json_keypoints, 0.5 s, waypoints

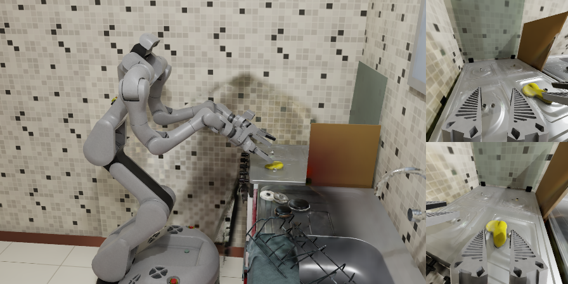R 579 102 55, 74 27 -61, 34 -94 0, 71. L 595 287 78, 88 -24 -41, -26 -96 0, 84. Base. Camera 537 -1796 825, -12 93 -34, 99 13 0
{"right": {"points": [489.9, 69.2, 128.2, 563.6, 144.3, 54.7, 594.5, 59.1, 54.5]}, "left": {"points": [489.6, 316.1, 126.5, 581.6, 237.1, 77.5, 609.2, 337.5, 77.9]}, "base": [0.0, 0.0, 0.000]}

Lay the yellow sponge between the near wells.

{"right": {"points": [492.9, 67.1, 123.3, 567.4, 139.9, 49.9, 596.6, 59.3, 49.7]}, "left": {"points": [489.7, 316.3, 126.7, 581.5, 236.9, 77.6, 609.1, 338.0, 77.5]}, "base": [-0.4, -0.1, 0.000]}
